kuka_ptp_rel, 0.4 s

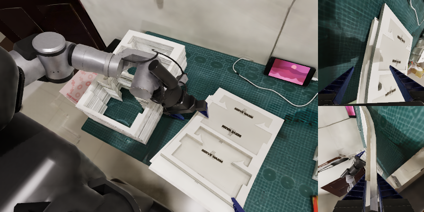R joints 49 -81 14 -81 -18 -74 46, 153 -417 143, 74 57 -36, -47 5 -88, 25. L joints -84 12 -81 -66 77 46 -2, 373 -204 66, 15 -47 -87, 26 -83 49, 103. Camera 105 -329 798, 31 33 -89, 47 -87 -16

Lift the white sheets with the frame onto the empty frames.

R: PTP_REL {A1 7.06, A2 -5.58, A3 -4.32, A4 -3.80, A5 -3.90, A6 0.77, A7 1.05}
R: GRIP(0.0)
L: PTP_REL {A1 -0.22, A2 0.03, A3 -0.30, A4 0.06, A5 0.33, A6 -0.22, A7 0.03}
